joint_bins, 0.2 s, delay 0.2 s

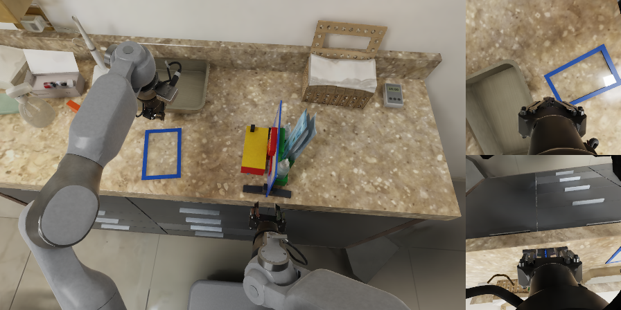R joints -76 -74 78 134 14 -14 -48, 407 -54 30, 70 -4 -71, 5 100 0, 46. L joints -66 -68 113 -48 -45 -11 81, 658 291 41, 14 2 -99, -93 34 -12, 0. Camera 176 24 821, 43 3 -90, 8 -100 0

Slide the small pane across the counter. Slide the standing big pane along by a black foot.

128 128 128 128 128 128 128 130 127 127 130 128 126 127 127 0
